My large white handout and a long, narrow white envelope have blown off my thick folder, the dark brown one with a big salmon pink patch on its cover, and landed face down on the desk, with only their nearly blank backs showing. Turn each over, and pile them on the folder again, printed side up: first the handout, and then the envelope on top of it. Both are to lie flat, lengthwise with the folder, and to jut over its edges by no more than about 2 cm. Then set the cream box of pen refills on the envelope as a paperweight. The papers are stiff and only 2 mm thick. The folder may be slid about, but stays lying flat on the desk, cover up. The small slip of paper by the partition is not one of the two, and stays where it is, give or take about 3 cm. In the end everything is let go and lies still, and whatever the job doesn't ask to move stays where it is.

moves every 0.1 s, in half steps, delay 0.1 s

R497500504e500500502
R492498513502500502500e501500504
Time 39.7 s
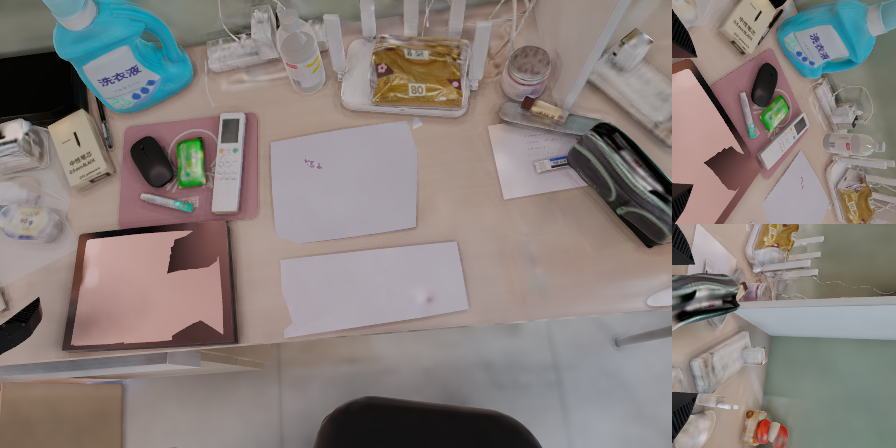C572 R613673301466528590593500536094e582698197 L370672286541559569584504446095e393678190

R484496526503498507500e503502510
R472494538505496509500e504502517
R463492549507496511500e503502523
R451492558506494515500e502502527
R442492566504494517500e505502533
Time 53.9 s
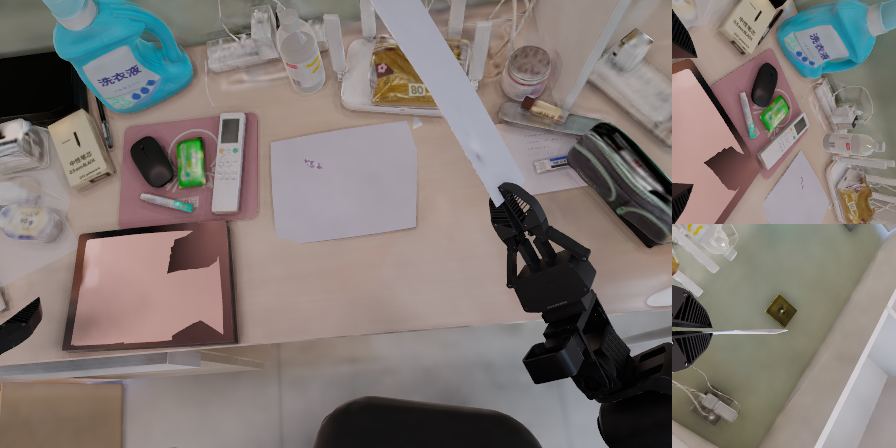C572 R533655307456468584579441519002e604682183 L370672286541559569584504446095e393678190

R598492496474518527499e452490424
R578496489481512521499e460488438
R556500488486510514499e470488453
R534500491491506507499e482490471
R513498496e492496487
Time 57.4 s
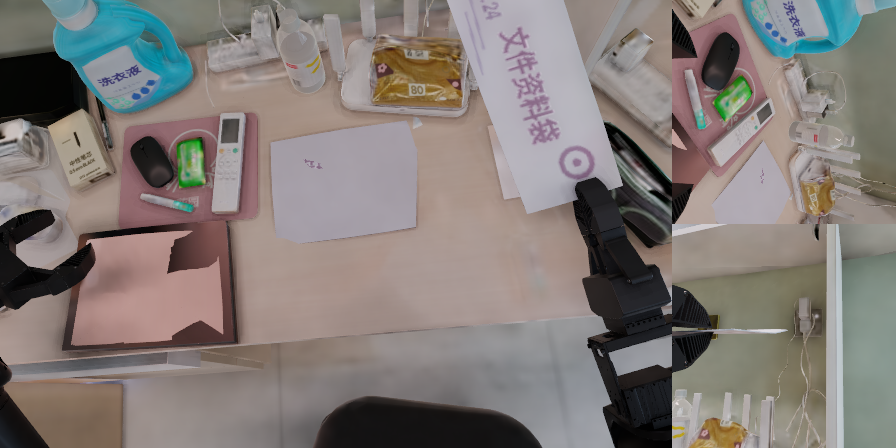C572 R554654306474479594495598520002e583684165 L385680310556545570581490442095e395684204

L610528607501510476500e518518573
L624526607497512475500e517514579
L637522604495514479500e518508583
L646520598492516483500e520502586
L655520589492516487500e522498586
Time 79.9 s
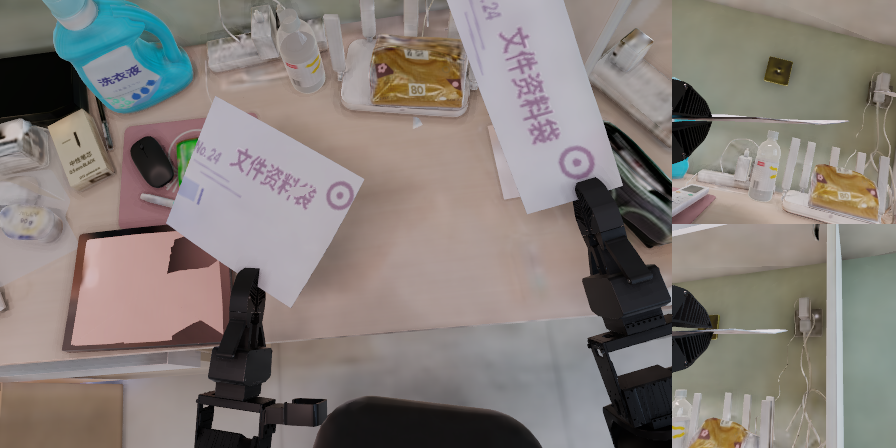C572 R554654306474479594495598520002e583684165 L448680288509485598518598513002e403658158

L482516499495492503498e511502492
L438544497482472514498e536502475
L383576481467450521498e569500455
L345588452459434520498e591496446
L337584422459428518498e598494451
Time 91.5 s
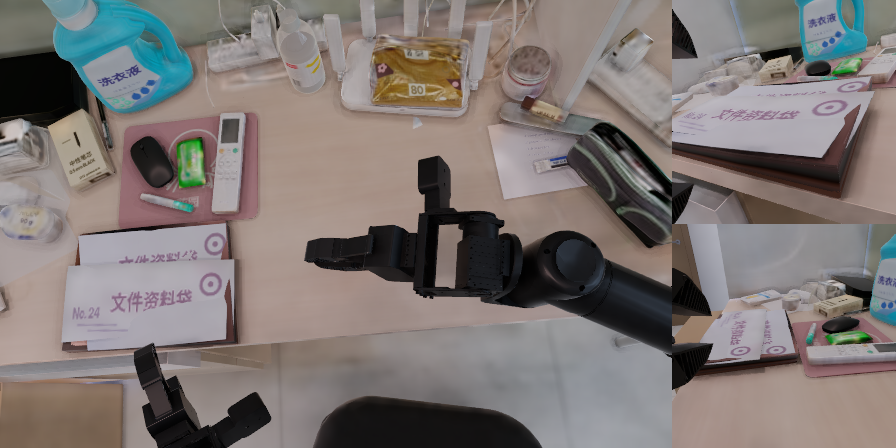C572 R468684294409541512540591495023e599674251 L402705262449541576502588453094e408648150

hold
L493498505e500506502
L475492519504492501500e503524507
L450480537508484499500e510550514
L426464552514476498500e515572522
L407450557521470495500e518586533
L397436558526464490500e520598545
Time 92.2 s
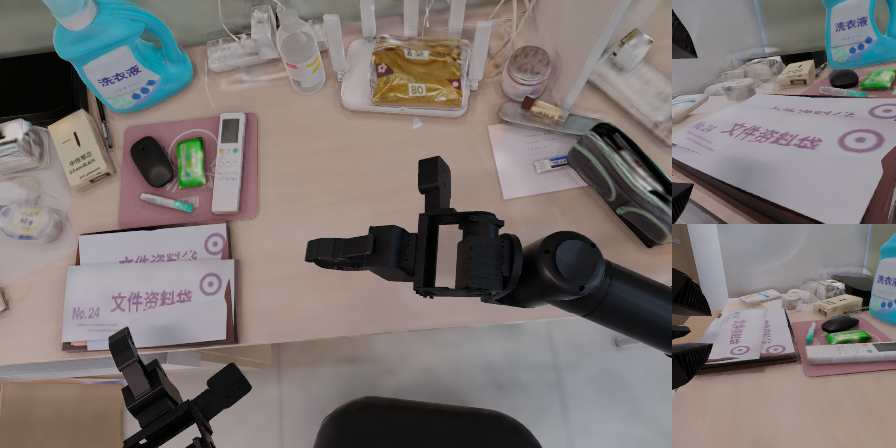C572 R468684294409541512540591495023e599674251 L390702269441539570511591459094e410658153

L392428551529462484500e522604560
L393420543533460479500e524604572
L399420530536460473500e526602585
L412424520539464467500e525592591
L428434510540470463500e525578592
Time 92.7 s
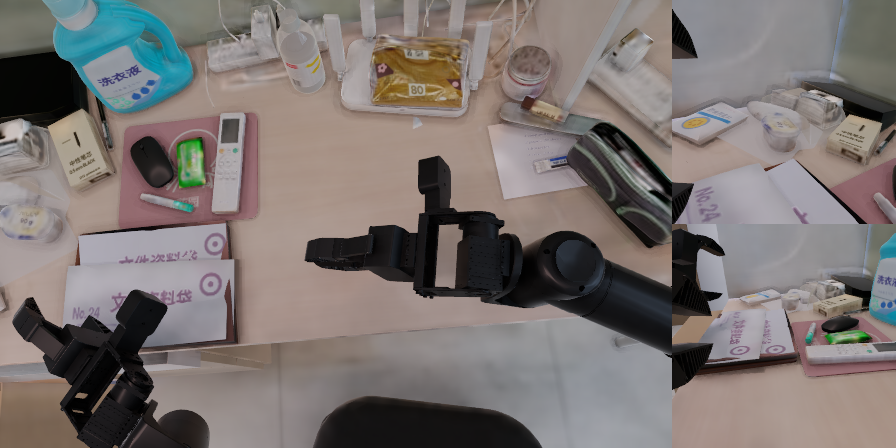C572 R468684294409541512540591495023e599674251 L366686278427538557539591490094e416682169

L443442504538476463500e525564592
L456452500535482465500e522552586
L468462499533486468500e518538575
L480472499525490477500e514526561
L488482500516494486500e509516538
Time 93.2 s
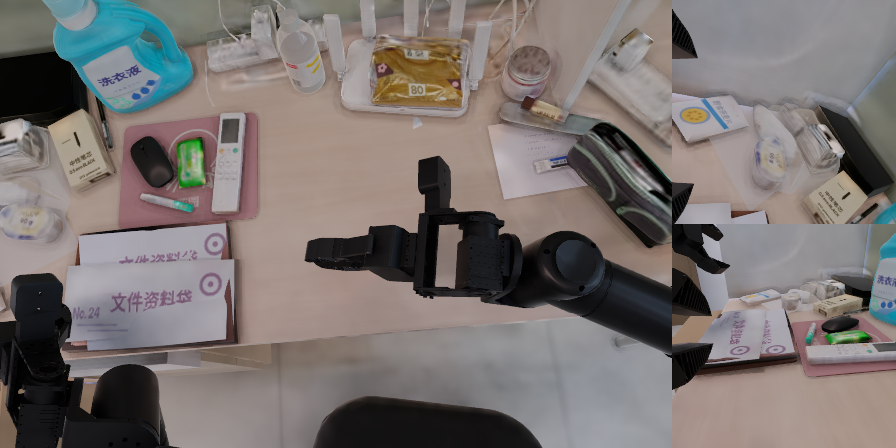C572 R468684294409541512540591495023e599674251 L355675279431544557565573522094e422695188

L494494499505498495500e504506517
hold
hold
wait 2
L497502504e501502504
L494508513502500498500e499502510
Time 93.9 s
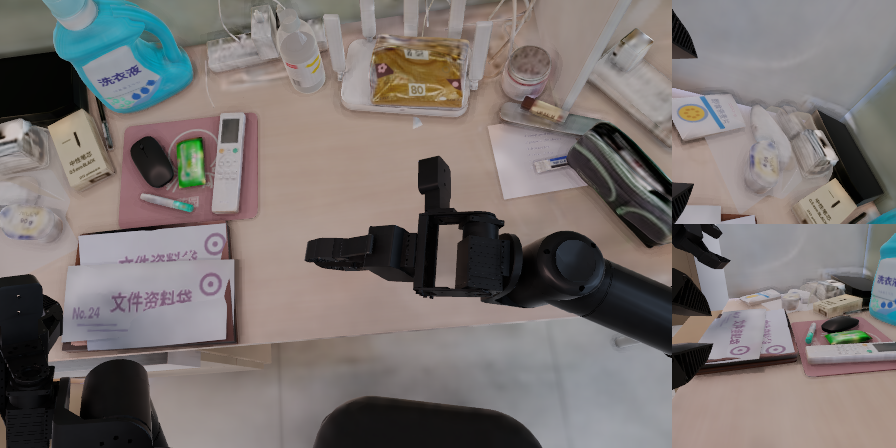C572 R468684294409541512540591495023e599674251 L354674279432545558567569526094e422697193

L490516529505500495500e495504520
L488524543505502493500e492504529
L484530556505502491500e489504537
L480536566508502489500e486504544
L479540576508502485500e485504550
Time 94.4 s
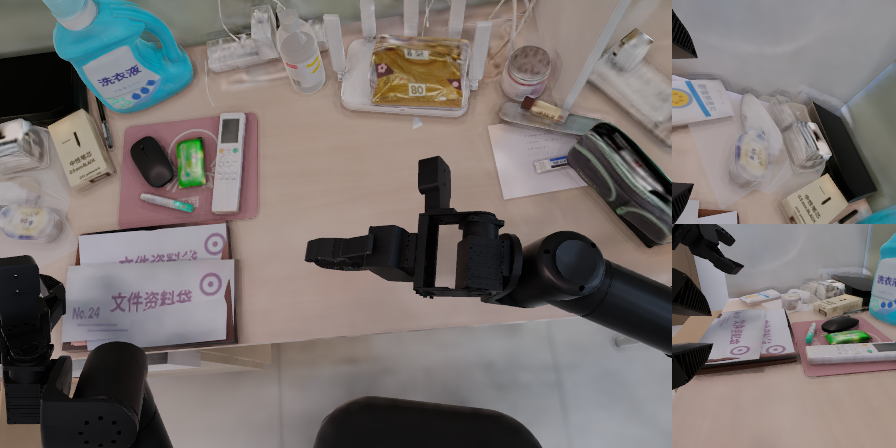C572 R468684294409541512540591495023e599674251 L351679289435546560571564528094e421698199

L478544582508502483500e484502558
L477546590510500483500e483500562
L479548592509498481500e480496566
L482548596509498479500e480492570
L484544597509498479500e480488572
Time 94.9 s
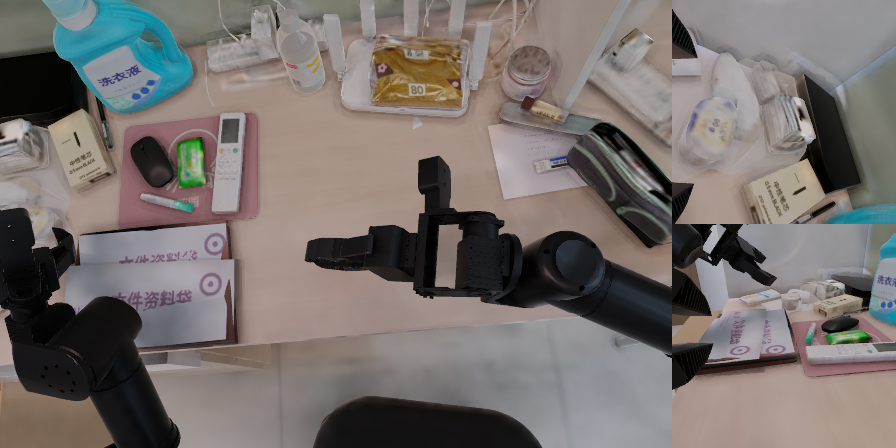C572 R468684294409541512540591495023e599674251 L346691311443550565581549533094e417698214

L487544593507496479500e480484572
L489542591505494477500e478478572
L495538588505494477500e478474572
L497530580505494477500e480472568
L501528575503494476500e481468564
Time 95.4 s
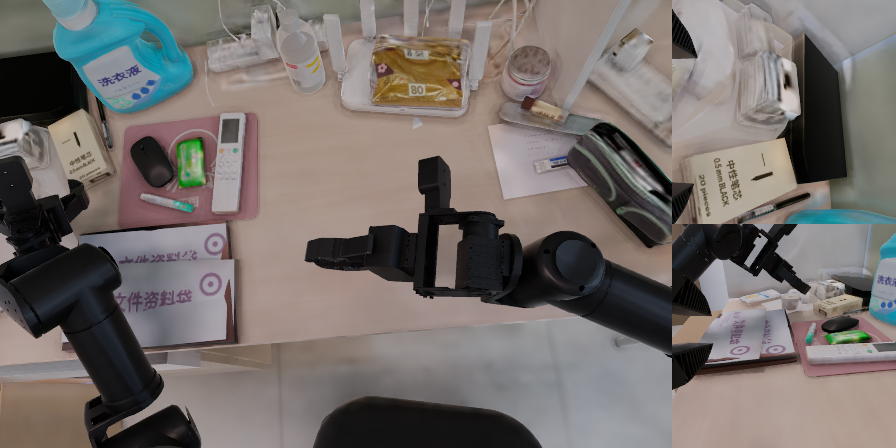C572 R468684294409541512540591495023e599674251 L344702334451557566587530538094e412693231

L502522569501492478500e479466562
L505516561499492478500e480464558
L508512554499494480500e483464550
L510506546501494482500e484466542
L511504538501494482500e485468536
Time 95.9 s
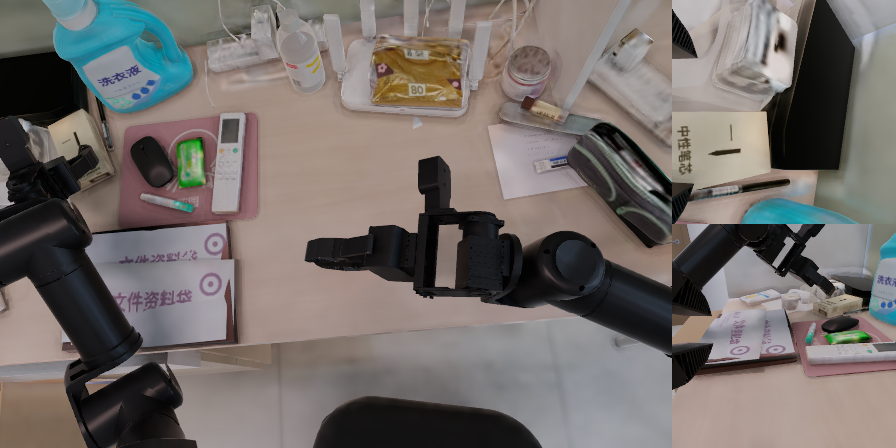C572 R468684294409541512540591495023e599674251 L346708350460565564589512544094e407685245

L508500529498496484500e487470533
L507498523498496486500e488472529
L509498520499496490500e491478521
L506498513499498492500e494484515
L503500507e495490509
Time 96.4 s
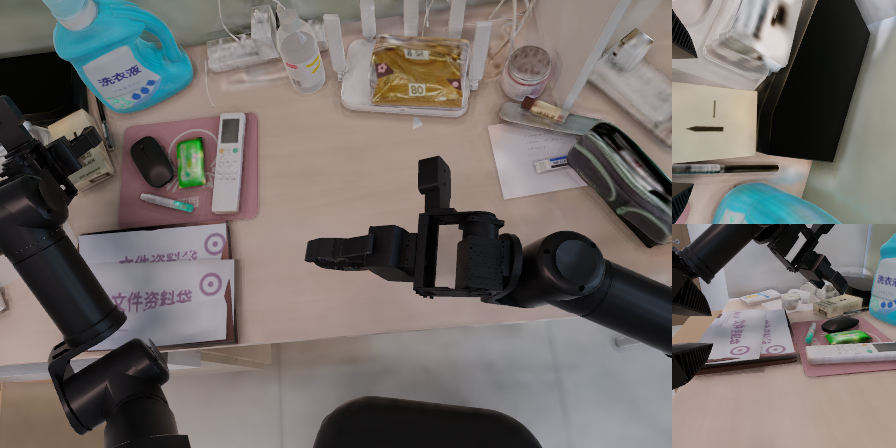C572 R468684294409541512540591495023e599674251 L349708357466570563588501547094e404679252

Le497494504
hold
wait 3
L497510504
L497522508
L495528509
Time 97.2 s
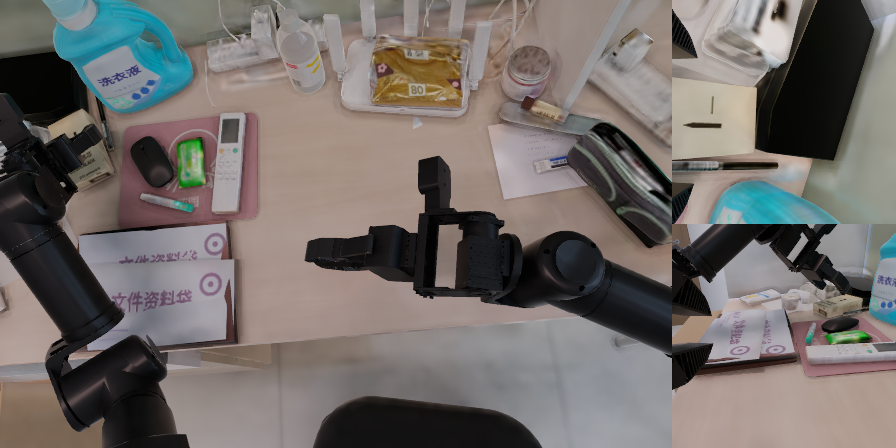C572 R468684294409541512540591495023e599674251 L349709358467570563588500547094e404678253

L495526509
L497528508498502500500
L495528509
L493526509
L495524507500502500500
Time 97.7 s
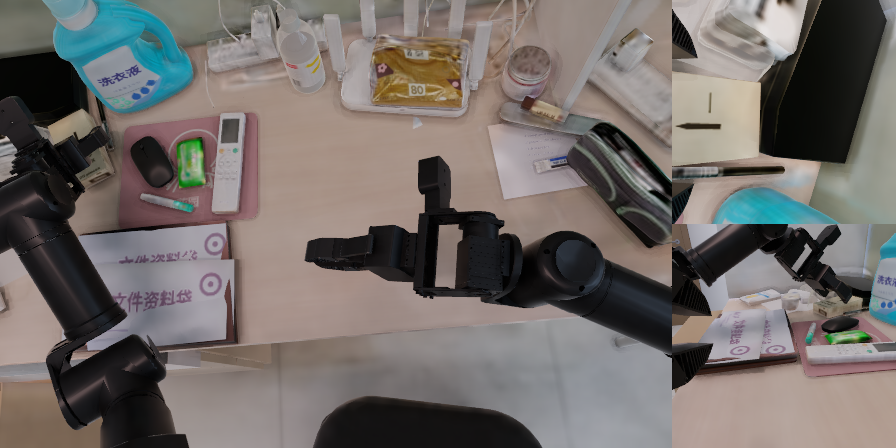C572 R468684294409541512540591495023e599674251 L348716360467571563589500546094e404678253

L497514504500502500460
L496504499500500502460
L498500500500500502462
L500500500500500500478
L500500498500500500482
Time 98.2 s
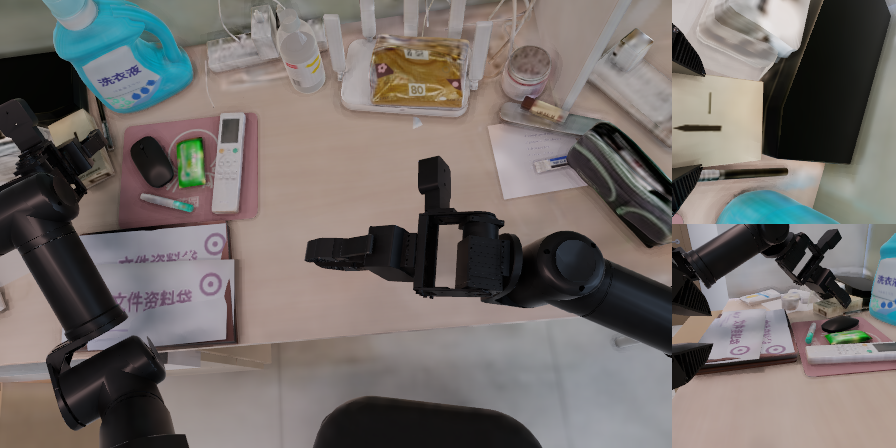C572 R468684294409541512540591495023e599674251 L347718361468571563589500546070e404678252

L500500498500500500482
L500500498500500500482
L503490494
L505478491
L506470489
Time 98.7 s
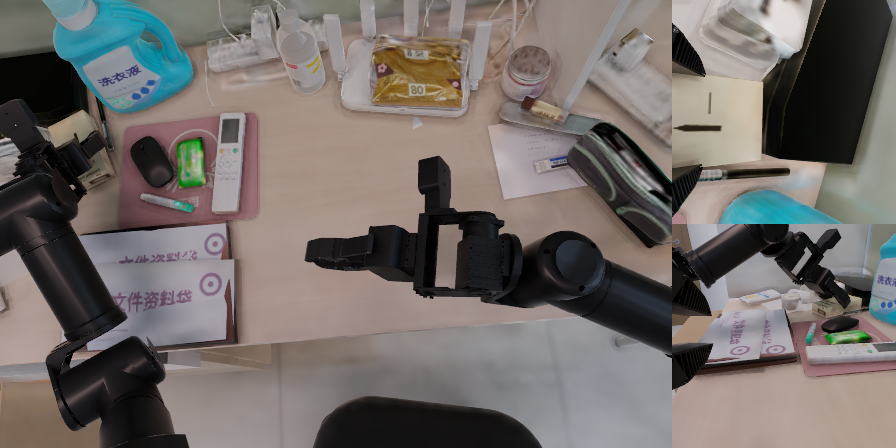C572 R468684294409541512540591495023e599674251 L348717360468571562589500545070e403678252

L506470489
L506470489
L505470491
L507470491e489498490
L508470489e488498488
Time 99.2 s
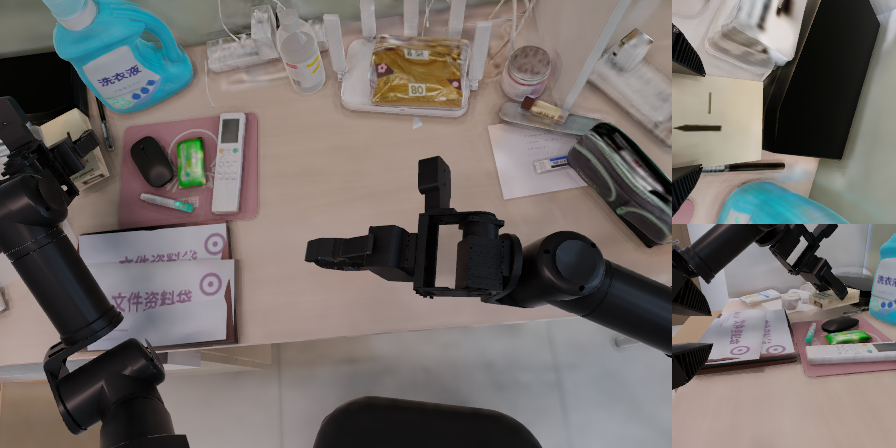C572 R468684294409541512540591495023e599674251 L350710357468571563589500545070e403678251

L497478490
L499490496
hold
hold
hold
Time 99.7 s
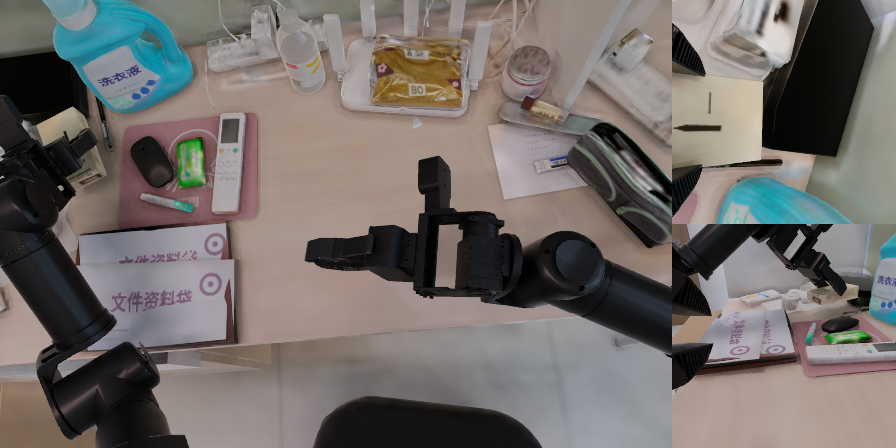C572 R468684294409541512540591495023e599674251 L350707355468571563589500546070e401678249

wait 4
L498498498504504499490e490502486
L499494494513516492490e466502453
L500480484522532487490e439494417
L510464473526540486490e428482399
L527456469522540489490e436474408
L524468475513528494490e458476439
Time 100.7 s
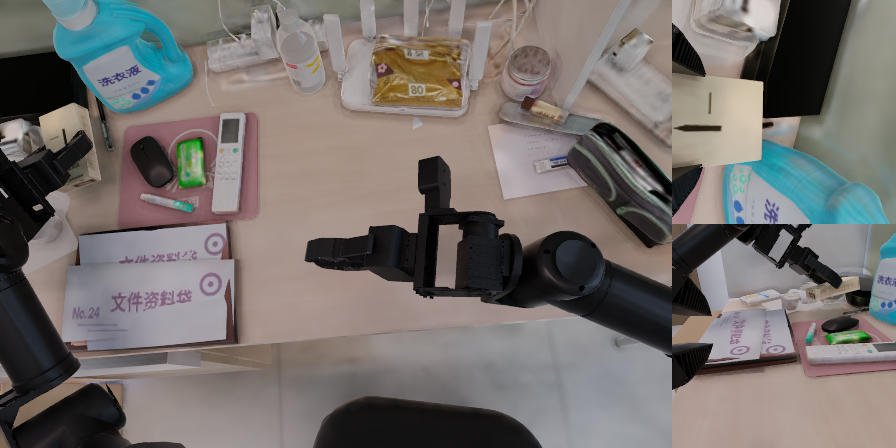C572 R468684294409541512540591495023e599674251 L354701353493561579596484521070e391676236

L510488487504512499490e481488475
hold
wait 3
L500498502e498500498
L498494502504504503490e497498492
L498490500510510503490e495498481
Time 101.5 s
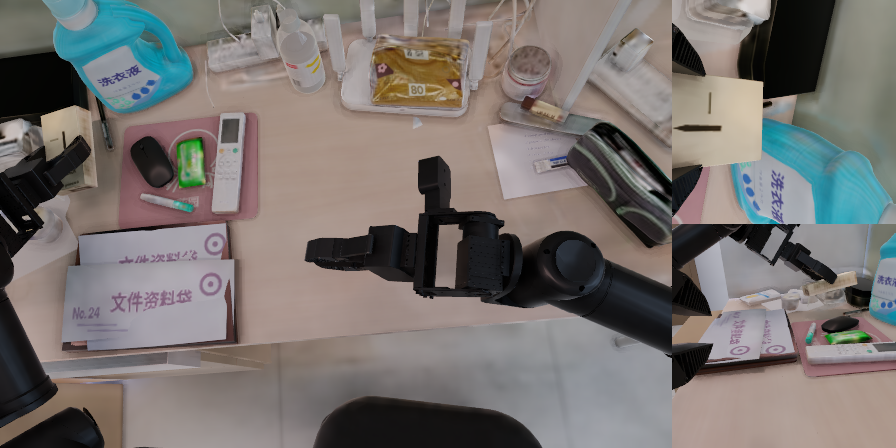C572 R468684294409541512540591495023e599674251 L357698351502557582598482511070e386673228

L497490493511514506490e490496470
L502486488513518508490e487492464
L508482483515526510490e484488457
L520484475514534514490e482484453
L531490466512540516490e483480451
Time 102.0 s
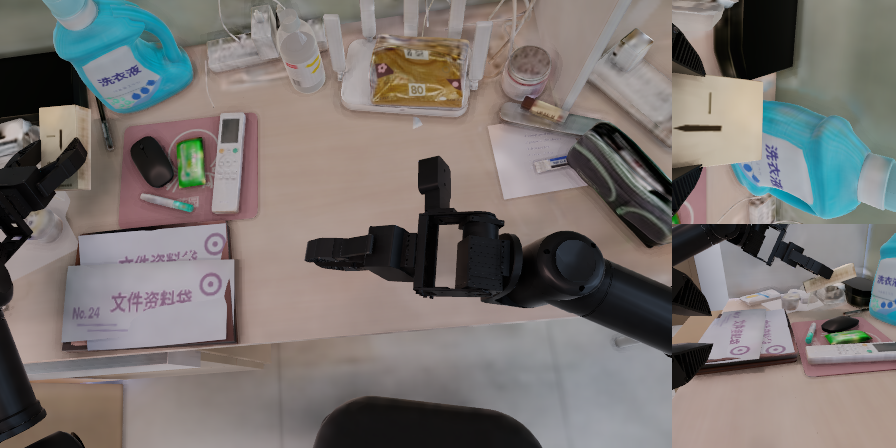C572 R468684294409541512540591495023e599674251 L359693349515547587599488490070e383671220

L549496454510548518490e483476451
L561502440507554521490e481472451
L572514423503558523490e482468453
L580524408497564522490e482466459
L582534395491568523490e483462465
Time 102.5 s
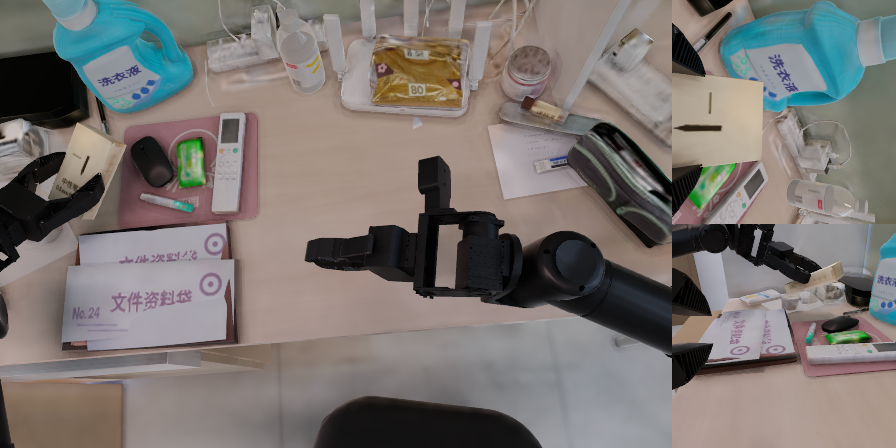C572 R468684294409541512540591495023e599674251 L375691335548546575583506444070e379665209

L575542383489568523490e484462469
L566546374485566520490e486464474
L553546370483562518490e489466478
L540542376483558518490e490468484
L526538387482550516490e492472489
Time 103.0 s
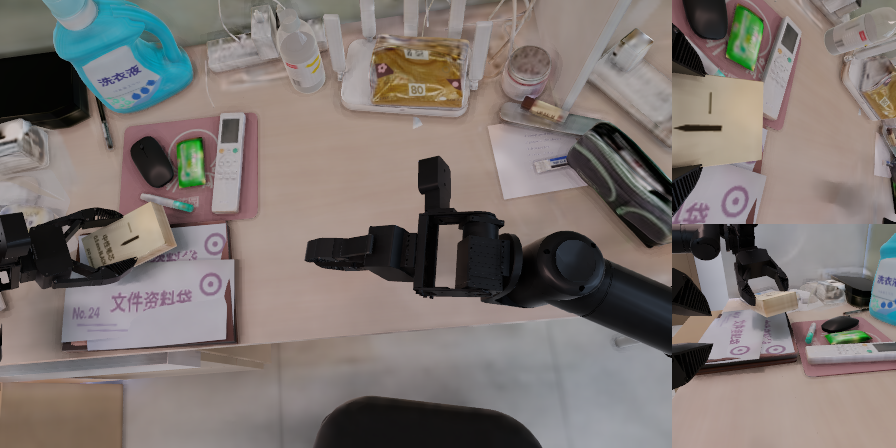C572 R468684294409541512540591495023e599674251 L393701304571563531534508406070e375656203

L516528405484542512490e493478493
L506518430489530508490e495484495
L502512460493516505490e496490497
L500506484498506502490e498496498
hold
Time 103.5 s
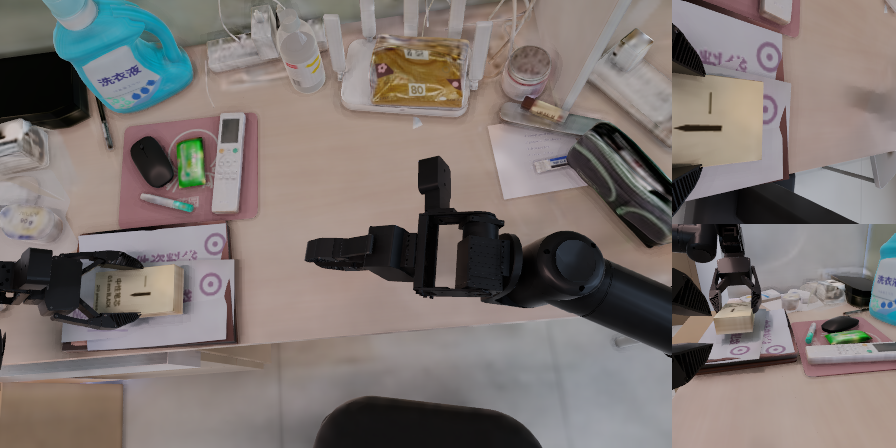C572 R468684294409541512540591495023e599674251 L396707285571571504506500400070e374651201

hold
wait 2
L498506500
L498512500
L498516502
L499516504e495486509
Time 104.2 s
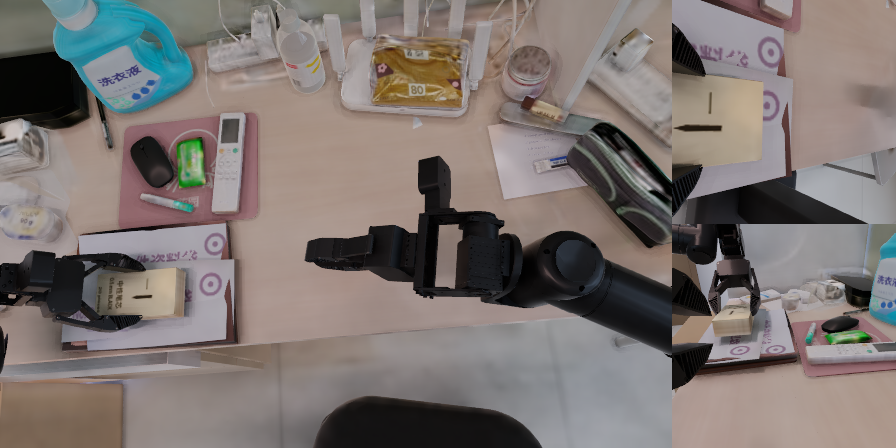C572 R468684294409541512540591495023e599674251 L396708285571571504505500400070e374651202

L500518502e492482511
L498520498
L498512498498500500524
L498506500500500500524
L498504500500500500521
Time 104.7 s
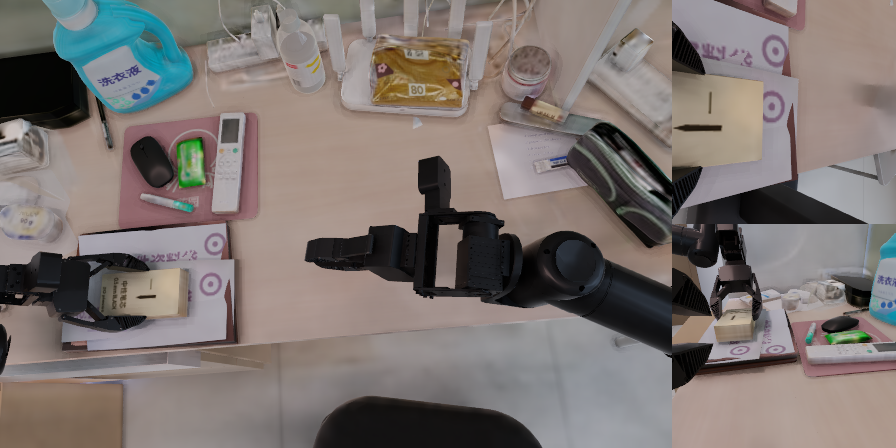C572 R468684294409541512540591495023e599674251 L396711285571571503505500400078e373649203

L498500502500500500510
hold
hold
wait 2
L494490499
L490480501
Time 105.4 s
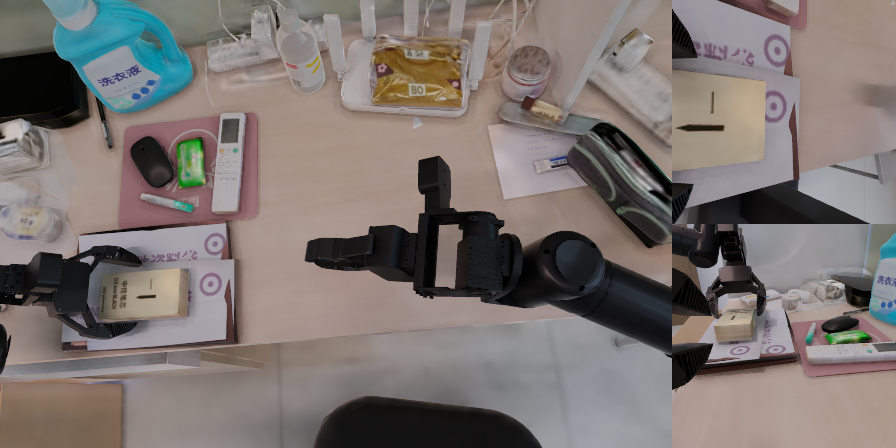C572 R468684294409541512540591495023e599674251 L396711285571571503504500400095e373649204

L488472502
L488472500
L488472498
L490476499e496482497
L496486499e496482499
